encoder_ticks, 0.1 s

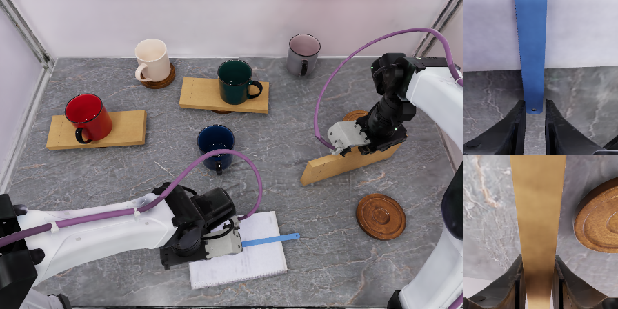R joints -1 112 89 -66 1 -109, 382 -344 84, 0 -2 -100, 95 32 -1, 16. L joints -55 98 54 -49 -1 25, 147 126 18, 0 5 -100, -99 -16 -1, 12. Camera 1 -5 718, 49 0 -87, 0 -100 -1
2039,3319,3058,1293,2062,804,16,1424,3166,2660,1487,2039,2336,12

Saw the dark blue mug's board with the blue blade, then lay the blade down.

2039,3322,3034,1313,2073,814,0,1408,3154,2657,1501,2053,2344,0
